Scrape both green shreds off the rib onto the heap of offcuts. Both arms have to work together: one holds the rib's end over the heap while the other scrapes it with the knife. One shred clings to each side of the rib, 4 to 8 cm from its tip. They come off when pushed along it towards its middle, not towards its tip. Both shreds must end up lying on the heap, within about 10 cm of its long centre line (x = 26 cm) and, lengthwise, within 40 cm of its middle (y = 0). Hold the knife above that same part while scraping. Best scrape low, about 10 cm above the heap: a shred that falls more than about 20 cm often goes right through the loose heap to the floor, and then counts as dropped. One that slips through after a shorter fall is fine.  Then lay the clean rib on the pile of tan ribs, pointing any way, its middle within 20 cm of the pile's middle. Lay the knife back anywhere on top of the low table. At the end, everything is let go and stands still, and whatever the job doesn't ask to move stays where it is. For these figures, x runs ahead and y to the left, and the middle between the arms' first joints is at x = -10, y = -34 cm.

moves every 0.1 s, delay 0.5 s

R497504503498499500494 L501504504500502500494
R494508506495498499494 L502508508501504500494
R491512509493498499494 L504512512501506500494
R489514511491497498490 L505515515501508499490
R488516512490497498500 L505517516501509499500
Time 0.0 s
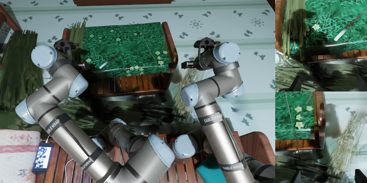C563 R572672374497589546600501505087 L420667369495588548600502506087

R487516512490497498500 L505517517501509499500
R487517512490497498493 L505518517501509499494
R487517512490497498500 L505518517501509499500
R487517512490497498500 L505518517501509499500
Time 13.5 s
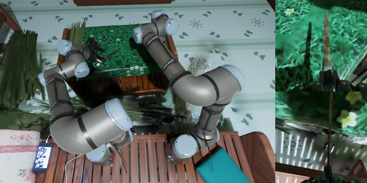C563 R536710405514590460594500533002 L440706415538582543574500433018

R487500480500530500498 L503500480500476500490
R487500480500530500498 L503500479500476500490
R487500480500530500498 L503501479500476500490
R486501479500530500498 L503501479500476500490
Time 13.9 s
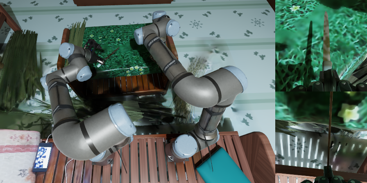C563 R534710402508591458598500519002 L441705413533582547582500442018

R486501479500529500498 L502501479500476500490
R486501479500529500498 L502501479500476500490
R486500480500529500498 L502500479500476500490
R487500480500530500498 L502500479500476500490
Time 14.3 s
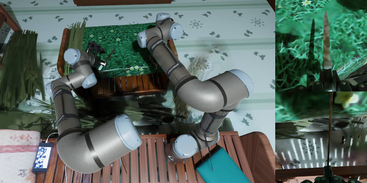C563 R531710397497591458600500494002 L441705408523582553592500460018

R487500480499530500498 L502500479500476500490
R487501480499530500498 L502500479500476500490
R486502480499530500498 L502501479500476500490
R486502480500531500498 L502501478500476500490
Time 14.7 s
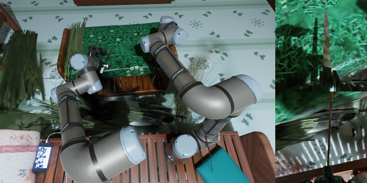C563 R527710392487591460595500470002 L442705403512582556598500479018

R485504481500532500498 L502501478500476500490
R484505482500533500498 L503500478500476500490
R484507483500532500498 L503500478500475500490
R484509484500532500498 L503500478500475500490
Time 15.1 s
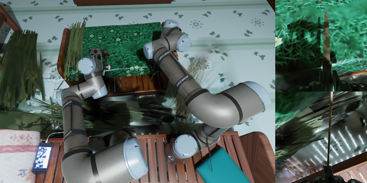C563 R525710387479591464586500450002 L443705399502582558600500496018

R484511485500525500498 L502501478500475500490
R484513486500518500498 L502502478500475500490
R484515488499512500498 L502503478500474500490
R485516489499508500498 L503504478500474500490
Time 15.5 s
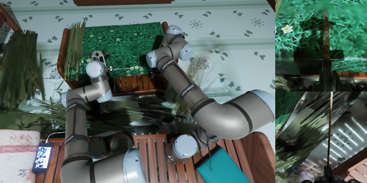C563 R521710382469591472568500427002 L443705393489582556598500519018

R485517491499506500498 L503505478500473500490
R485518492500505500498 L503505479500473500490
R486519494500505500498 L503506480500473500490
R486520495500504500498 L503506480500473500490
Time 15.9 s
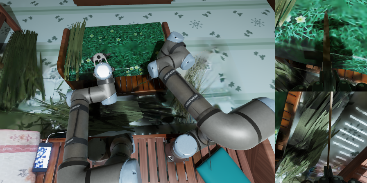C563 R517713378464591479550500413002 L444705388478582553592500539018

R486521496500504500498 L503508480500475499490
R487521496500504500498 L503509480499477498490
R487522497500504500498 L503509481498479497490
R487522497500504500498 L504511482497482495490
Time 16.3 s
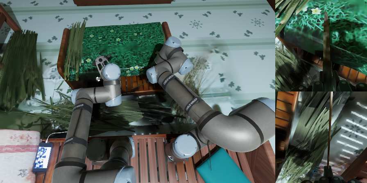C563 R514716376463591481545500411002 L445706383468582547583500556018

R487522497500504500498 L504512482497484494490
R486522497500504500498 L504513483496485493490
R486522497500504500498 L504513483496486492490
R487523497499504500498 L505514484496487491490
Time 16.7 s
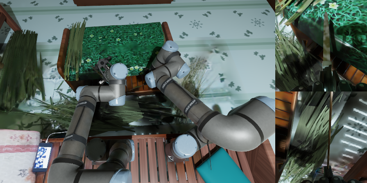C563 R510721375462591483542500409002 L446708378459583538567499574018

R487523497499504500498 L504515485496488491490
R487523497499504500498 L504516485496488491490
R487523497500504500498 L504516486496488491490
R487523497500504500498 L505517487496488492490
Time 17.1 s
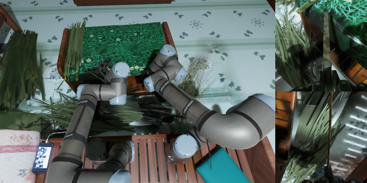C563 R507726374461591484539500408002 L447710373458585530556498583017

R488523497500504500498 L505518487496489492490
R488523497500504500498 L505518488496489492490
R489523497500504499498 L504519488496489492490
R490524497500504499498 L504520489496489492490
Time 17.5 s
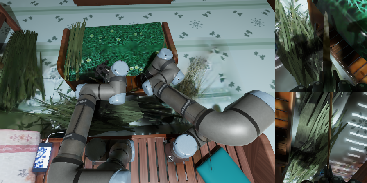C563 R503731373460590485535500406002 L448714370462589523547497588017

R490524497500504499498 L504521489496489492490
R491524497499504500498 L504521489496489492490
R491525497499504500498 L504521490496489492490
R492525497499503500498 L504521490496488492490
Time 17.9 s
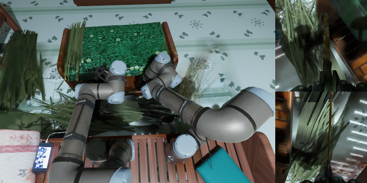C563 R500736373459590487532500405002 L450718367466593517538497593017

R493525497 L503521491496488492490
R493525498 L503521491496488491490
R494525498 L503521491496488491490
R495526498 L503522492497490490490
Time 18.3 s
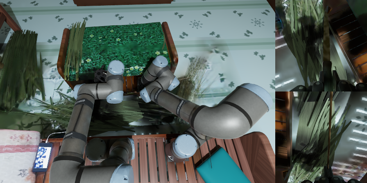C563 R498740372459591488529500404002 L451722365471595512530497595017

R495526498 L503522493497491489490
R496526498 L504522493498492488490
R496526498 L504522494498492487490
R497526498 L504522495499492486490
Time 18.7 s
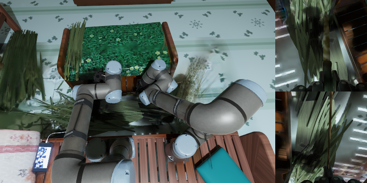C563 R496747371459590488527500404002 L452727363477597507519498598017

R498527498 L503522496500493485490
R498527498 L503522496500494484490
R499527498 L503522497501494484490
R499527498 L503522497501495484490
